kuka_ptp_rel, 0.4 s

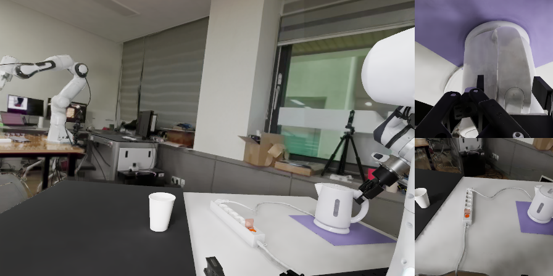R joints -72 63 27 -72 12 121 -114, 515 -502 141, 37 42 -83, -75 66 -1, 61. Camera -154 377 364, 96 -29 -5, -28 -95 12

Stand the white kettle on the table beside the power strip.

PTP_REL {A1 -0.01, A2 0.05, A3 0.03, A4 -0.01, A5 -0.04, A6 0.07, A7 0.01}
GRIP(61.5)
